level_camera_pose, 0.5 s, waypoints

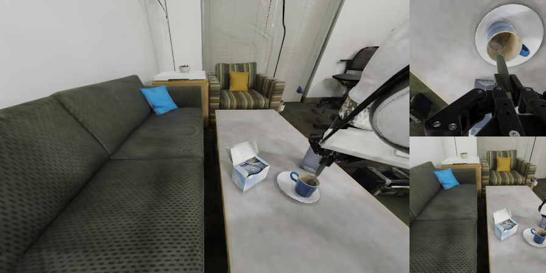R 368 285 291, 17 96 21, -81 2 59, 15. Camera 454, -1 55 84, 100 2 0
R592571323517596521419502559015

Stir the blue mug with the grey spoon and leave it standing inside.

R587571322516596522419500558000
